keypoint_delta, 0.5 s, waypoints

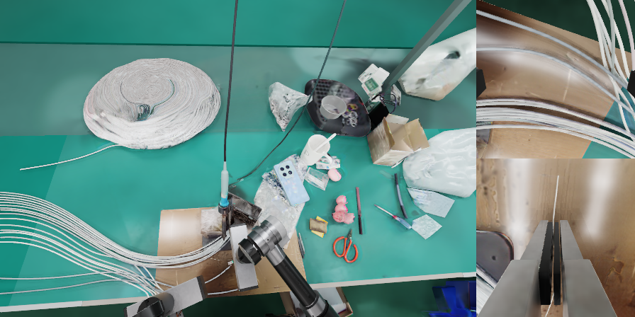R 45 754 28, -1 100 0, 18 0 -98, 1. L -115 683 -63, -1 100 0, -93 -1 -36, 82. Camera 773, 5 89 45, 100 -6 0

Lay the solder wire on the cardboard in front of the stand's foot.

R501508502501499512505500493 L503500501504501502496501497
